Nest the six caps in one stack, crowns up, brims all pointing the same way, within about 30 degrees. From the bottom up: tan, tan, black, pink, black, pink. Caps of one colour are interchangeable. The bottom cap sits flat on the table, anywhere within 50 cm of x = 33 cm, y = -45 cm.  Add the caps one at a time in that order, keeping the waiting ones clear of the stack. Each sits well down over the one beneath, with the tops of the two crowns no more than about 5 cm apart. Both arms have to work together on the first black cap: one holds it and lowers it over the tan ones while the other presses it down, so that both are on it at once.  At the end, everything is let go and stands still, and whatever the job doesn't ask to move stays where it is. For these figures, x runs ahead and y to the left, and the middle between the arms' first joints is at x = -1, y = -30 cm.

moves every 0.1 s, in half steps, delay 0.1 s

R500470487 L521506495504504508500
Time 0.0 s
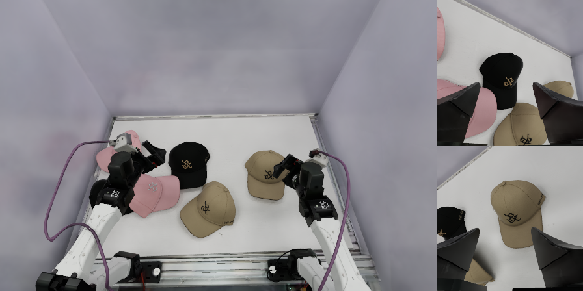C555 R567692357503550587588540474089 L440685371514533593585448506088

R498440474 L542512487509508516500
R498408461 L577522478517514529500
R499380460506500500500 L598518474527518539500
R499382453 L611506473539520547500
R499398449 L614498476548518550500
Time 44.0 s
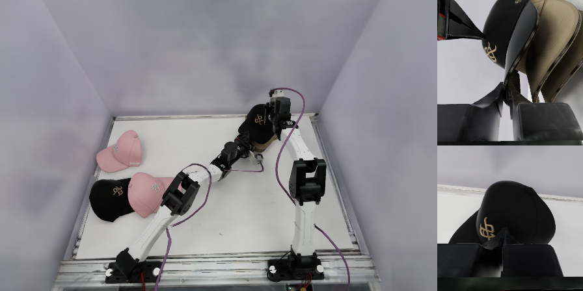C555 R560707441488548587599501513000 L540722424571505570503599490006

R519536530508506496500 L505526491497502509495
R519534530508506496500 L505524491499502510495
R519534530508506496500 L505526491497502509495
R520534528506508496500 L507526492497502509495
R520534528506508496500 L508526490499502510495
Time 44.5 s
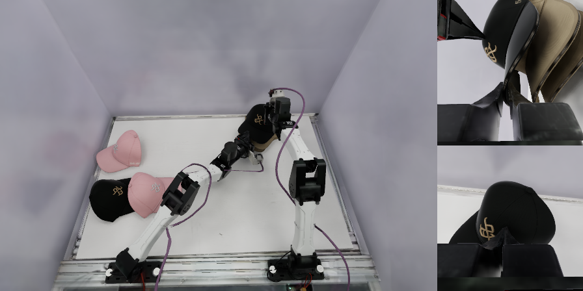C555 R560707442488547587599501513000 L540722424571505570503599490006

R514526522506508496500 L508518490499502510523
R510518514506508496500 L505514491499502510523
R511518512506508496500 L497516484497502508520
R505522504 L491520476496502507500
R506524502 L479524463494502506500
R506524502 L469520454491502508500
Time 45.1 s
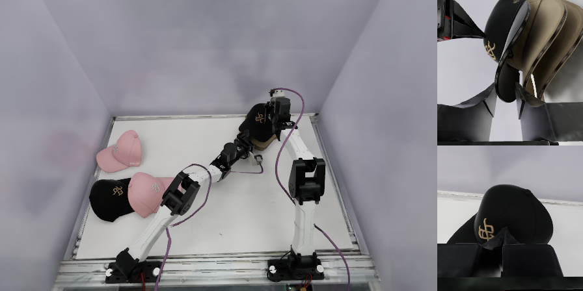C555 R561707443491544589599500510000 L539723423571503570502600493028

R502510494 L460518444489502507500
R498496487 L452516441489502507500
R498470482 L452492450492500506500
R498444476 L454454463
R486434461494500504500 L441406474499496497500
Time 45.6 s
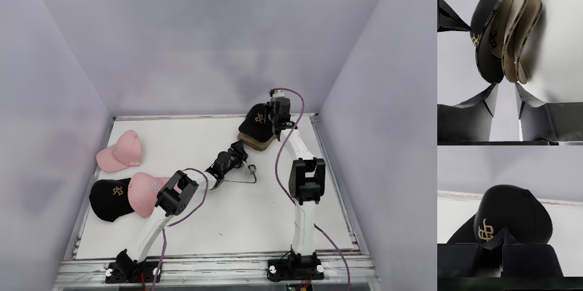C555 R561707443491545589599500510000 L531731413571512570496599487028

R476422452497496509500 L423378478499492497500
R449408434499490521500 L394374476496488499500
R420404418498482531500 L375384476493484502500
R385434403489474545514 L361412473485482506500
R359464401482468553506 L357440474480480510500
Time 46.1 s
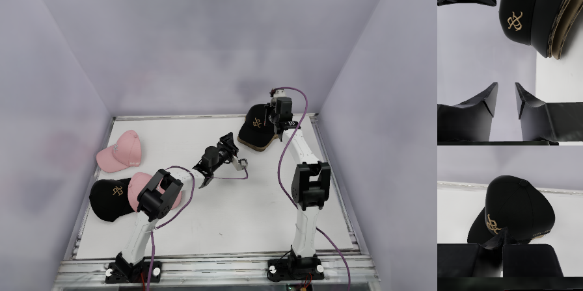C555 R555700432483550585599509514001 L513705411566506575500600491028

R348500395472466556510 L355460473475480512500
R347522392464466555500 L355472471472478514500
R350524389460468554517 L355474467470478513500
R352512388460470554512 L358474464468476512500
R355500387459470551520 L359474462466476514500
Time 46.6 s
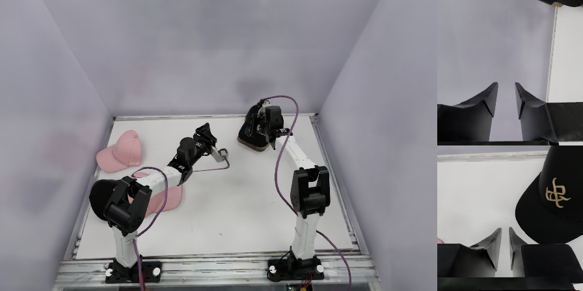C555 R532708416456558569589538525018 L490689409556511582499599488028

R356492385460470550513 L359478460466474514500
R358490385458472547521 L358486458461474514500
R359496382455472544513 L358490458459472514500
R361498382454472541517 L373494458459474514500
R362502385454470541510 L385486460464474513500
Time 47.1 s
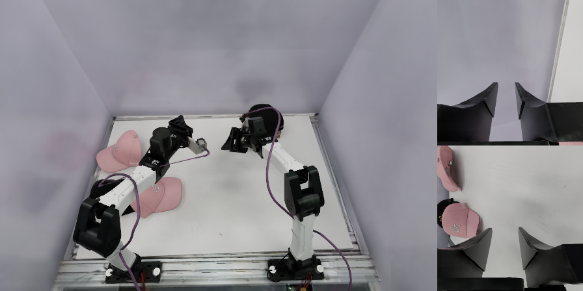C555 R507715397433560544572565523047 L464674406543519588498598480028

R364514386452470541509 L409490462467480510500
R365526388453468539500 L424500463470482509500
R365538388450466540500 L449518470474488508500
R367538389452464541500 L469532473477492505500
R378534399457464540500 L481536475480494504500
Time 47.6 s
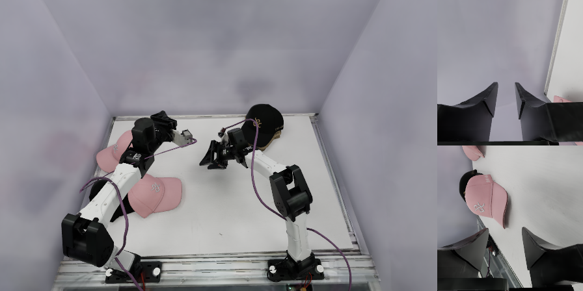C555 R480722375415551511552585512057 L450666403533528590497596471028

R393530410463466540500 L484530478484496503500
R418524432470472532500 L486524478486496504500
R438518447476478526500 L486520480489496502500
R461502465485484518500 L488518481489496502500
R476486479493488514500 L490514486491496501500
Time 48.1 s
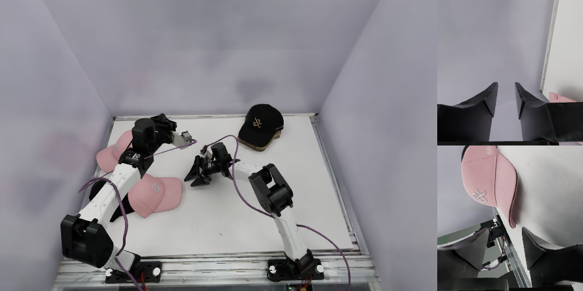C555 R466732364408539491539592501057 L449668402532532589496594467028

R485476488498492512500 L492516491494496500500
R488476492501492511500 L497516497
R488478492501494509500 L498516499
R489480490499494508500 L500514500
R490484492500494506500 L502512501
